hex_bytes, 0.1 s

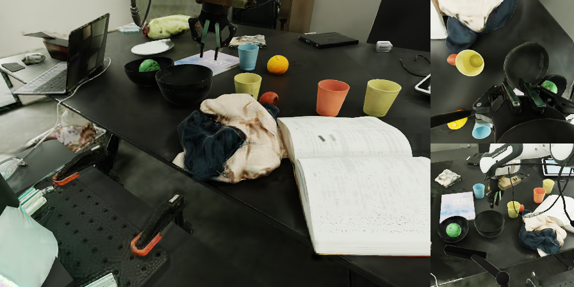R -24 245 781, -17 98 -1, -98 -17 12, 38. Camera 378, -1 59 81, 100 2 0

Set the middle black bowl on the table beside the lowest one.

8297CD806809807802930
